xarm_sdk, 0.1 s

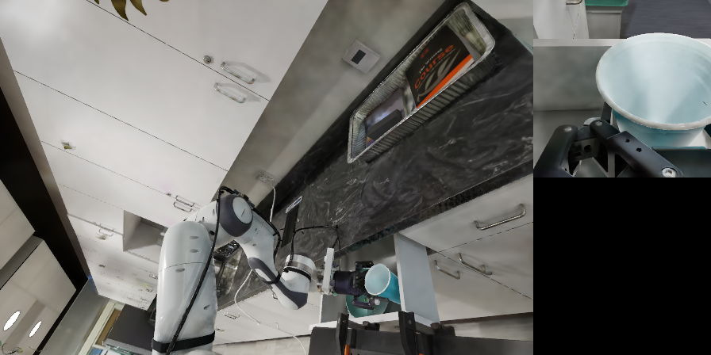R 349 84 -97, 1 -86 -51, -100 -3 3, 81. Camera 70 -543 529, 57 80 -20, 25 -40 -88
arm.set_servo_cartesian([348.5, 83.6, -97.0, 176.1, -59.2, -85.1])
arm.set_gripper_position(779)

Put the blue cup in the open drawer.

arm.set_servo_cartesian([355.7, 85.5, -115.3, 180.3, -59.8, -87.7])
arm.set_gripper_position(783)
